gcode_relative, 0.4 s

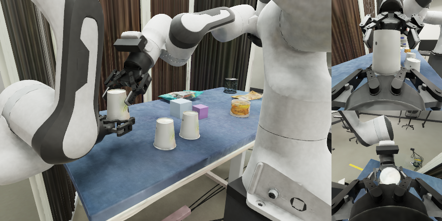R 363 460 158, -30 67 -67, 91 42 2, 79. L 384 440 88, 46 -88 -8, -88 -47 0, 61. Camera -152 632 302, 79 -52 -32, -55 -84 0

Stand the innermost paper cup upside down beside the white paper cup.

T1 G91 G1 X-1.4 Y2.5 Z-0.8 A0.0 B0.0 C0.0 S78.6
T2 G91 G1 X0.0 Y0.0 Z0.0 A0.0 B0.0 C0.0 S61.0
